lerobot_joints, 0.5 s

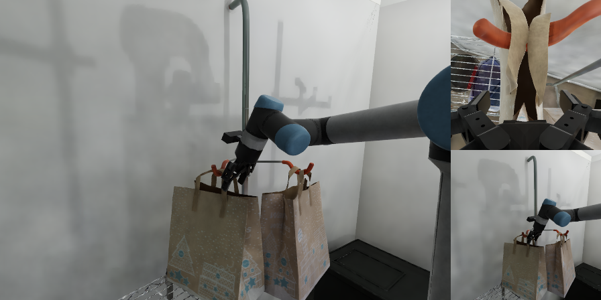R joints -195 -87 99 -125 -80 -22, 618 18 336, 41 7 -91, 17 -99 0, 85. Camera 44 609 596, 71 -68 -17, -69 -72 1
{"j1.pos": -194.9, "j2.pos": -87.2, "j3.pos": 98.9, "j4.pos": -124.7, "j5.pos": -80.0, "j6.pos": -22.5, "grip.pos": 100}

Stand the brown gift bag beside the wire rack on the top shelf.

{"j1.pos": -194.6, "j2.pos": -85.7, "j3.pos": 99.9, "j4.pos": -127.2, "j5.pos": -80.3, "j6.pos": -22.0, "grip.pos": 100}
